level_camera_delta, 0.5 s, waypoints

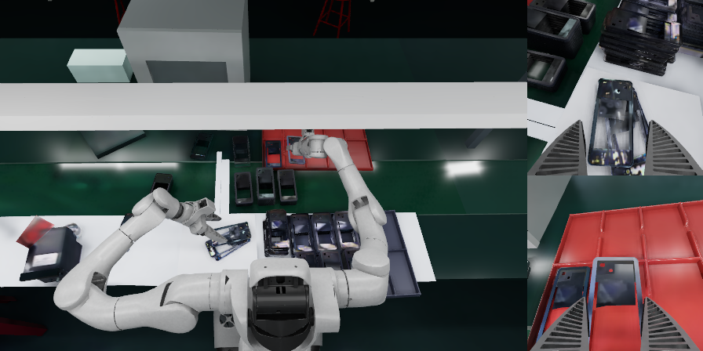R 169 1206 914, -14 81 57, 99 14 4, 75. L -156 1193 498, 52 85 8, 30 -10 -95, 90. Camera 1279, 1 85 53, 100 -1 0

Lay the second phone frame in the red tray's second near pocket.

R499515506498502489490 L498511500505505511501
